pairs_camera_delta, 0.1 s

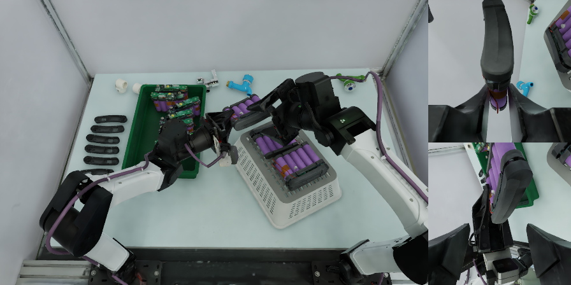R 115 -60 818, -45 -20 87, 52 74 44, 72. L 47 -68 893, 89 -41 22, 21 78 59, 21. Camera 963, -6 -54 -84

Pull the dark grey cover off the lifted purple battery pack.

R: position x=-19 y=+8 z=-12 rotation rx=+1.6 ry=-22.7 rz=+5.0 grip=-1 | L: grip=-21
